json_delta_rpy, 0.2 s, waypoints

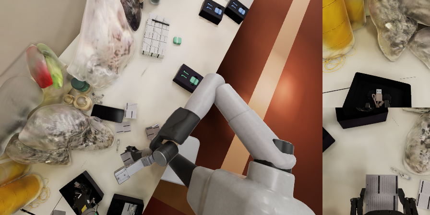R 372 -24 116, 38 37 -85, 69 -73 -1, 63. L 551 207 37, 61 -20 -77, -31 -95 0, 31. Camera 409 -186 782, -15 -18 -97, -93 -31 20

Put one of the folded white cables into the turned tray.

{"right": {"position": {"x": -0.2, "y": 0.2, "z": 0.0}, "grip": 0.88}, "left": {"rotation": {"roll": 0.0, "pitch": 0.1, "yaw": 0.0}, "grip": 0.45}}
